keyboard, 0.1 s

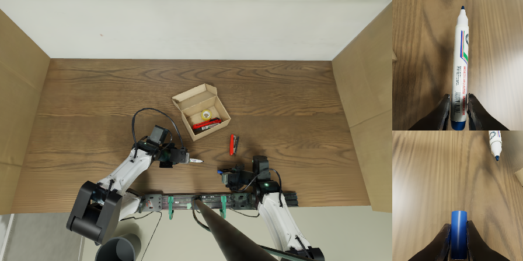R 151 866 91, -76 60 26, -1 -41 91, 15. L -46 844 146, 58 82 -2, -8 3 -100, 15. Camera 903, 3 95 32, 100 -3 0

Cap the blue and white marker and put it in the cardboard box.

R> d1 f1 k1 x15 L> a1 s1 x15
